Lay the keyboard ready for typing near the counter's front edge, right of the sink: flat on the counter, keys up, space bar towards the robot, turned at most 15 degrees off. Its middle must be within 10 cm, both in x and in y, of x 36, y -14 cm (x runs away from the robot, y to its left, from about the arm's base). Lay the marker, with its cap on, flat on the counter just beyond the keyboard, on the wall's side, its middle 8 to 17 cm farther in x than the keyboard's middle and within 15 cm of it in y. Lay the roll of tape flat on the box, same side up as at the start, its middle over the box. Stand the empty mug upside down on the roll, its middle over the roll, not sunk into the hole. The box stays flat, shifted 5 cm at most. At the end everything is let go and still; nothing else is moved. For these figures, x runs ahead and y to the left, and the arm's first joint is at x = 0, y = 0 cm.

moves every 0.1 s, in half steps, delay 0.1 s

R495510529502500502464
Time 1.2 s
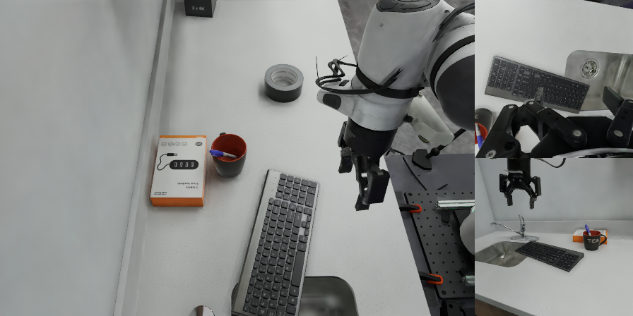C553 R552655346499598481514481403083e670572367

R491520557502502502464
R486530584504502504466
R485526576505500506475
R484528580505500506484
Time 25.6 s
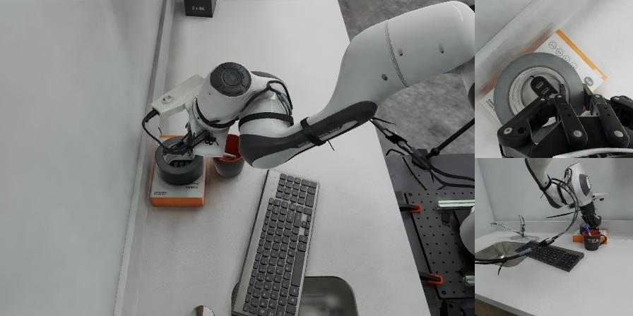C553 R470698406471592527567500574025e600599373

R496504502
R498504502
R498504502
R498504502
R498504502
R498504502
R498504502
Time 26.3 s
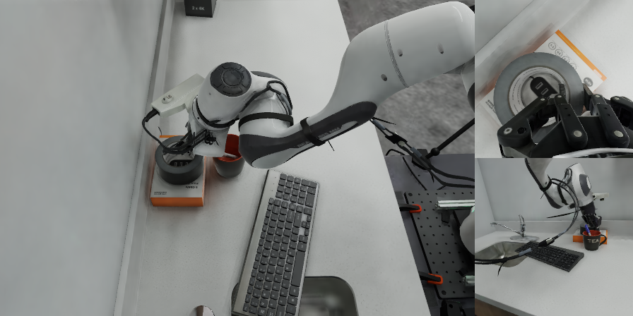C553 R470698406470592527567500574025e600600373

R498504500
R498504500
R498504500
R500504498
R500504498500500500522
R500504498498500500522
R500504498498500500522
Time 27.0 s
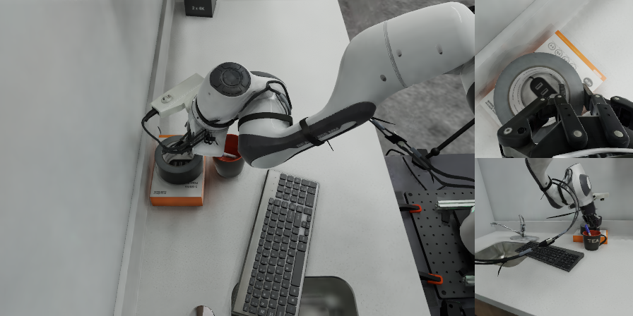C553 R470698406470592527567500574028e600600373

R500500498498500500515
R500492498498500500506
R502488498
R502488498
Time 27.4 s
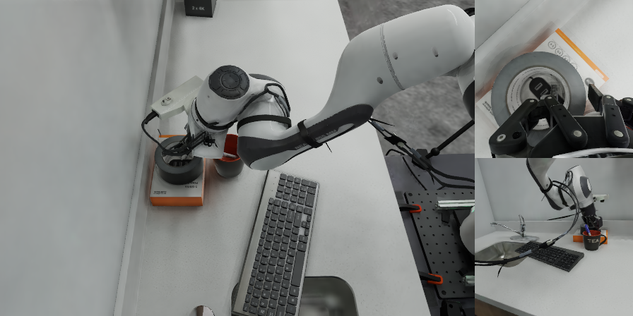C553 R469699407471592527567499574047e599601373

R506492497
R508496497
R508496497
R508498495
R508498495
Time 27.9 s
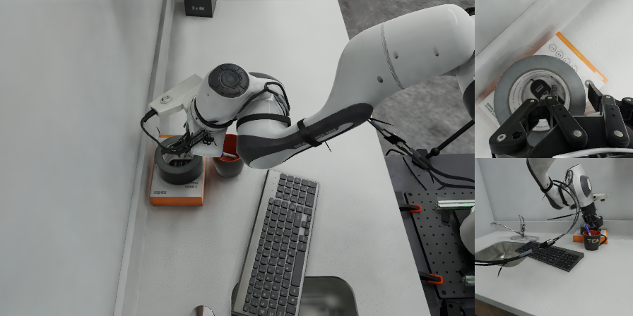C553 R469699407470591527567500574046e599601373

R511470491
R515442489
R519418488
R521404488
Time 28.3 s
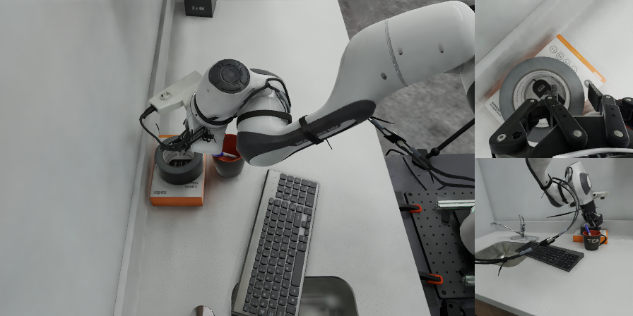C553 R469694406470591527568501574046e600599373

R519430490
R515462492
R512492497
R510510499
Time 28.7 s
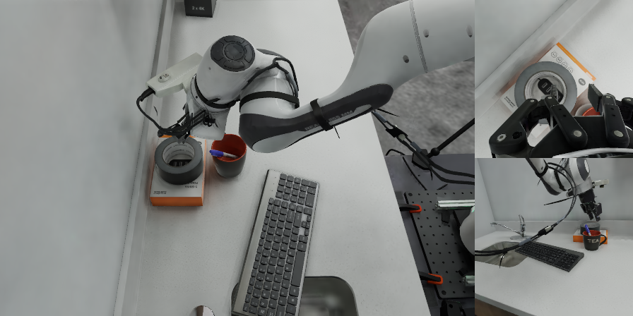C553 R470682405469591527568501573046e605595372

R508516499
R508514499
R504510500
R502504500
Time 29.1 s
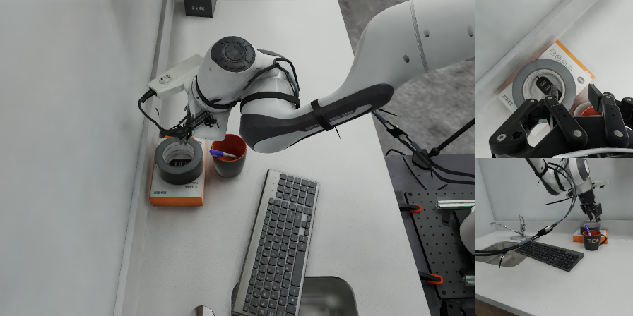C553 R471683405470592527567500574046e605594372

hold
hold
hold
R511500473496510496537
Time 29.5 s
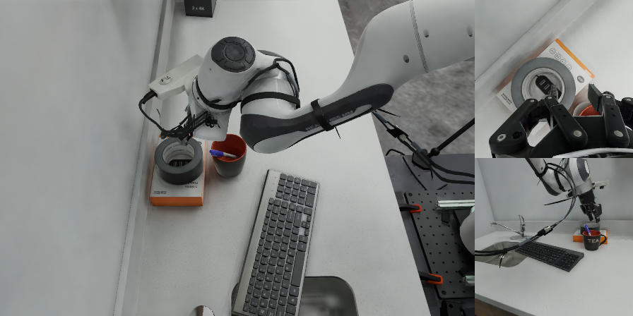C553 R472684405471592526567500574046e605594372

R525500445489520495537
R530498433487526493534
R537492420485532493526
R542488416485536493517
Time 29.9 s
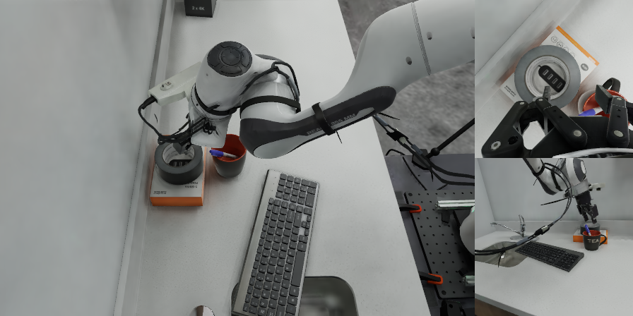C553 R474686398476594523572501570070e605594371

R541488424485534493509
R545490423485536493500
R549492423485538491500
R546494431487536493500
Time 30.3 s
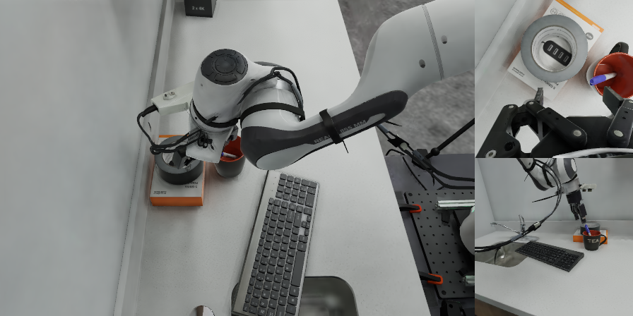C553 R480685386484597518582503558083e607592367

R547494427489536491500
R549494423489538491500
R545494429491536491500
R545492427491538491500
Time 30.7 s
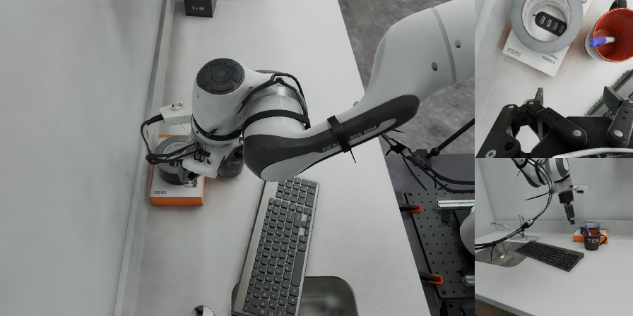C553 R486685374492599513590502544083e608591365

R547492425493540489500
R542492434493538491500
R539500430495540488500
R539508430495542488500
